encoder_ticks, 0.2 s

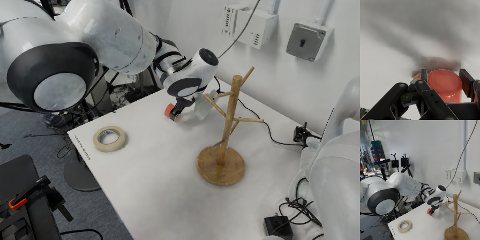R joints -6 67 17 -69 12 132 -117, 729 157 21, -5 43 -90, -94 -33 -10, 47. Camera 297 -410 631, 46 58 -67, 78 -62 0
1980,2807,2247,1265,2189,3549,715,47

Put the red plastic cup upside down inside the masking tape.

1979,2802,2246,1258,2186,3549,715,7
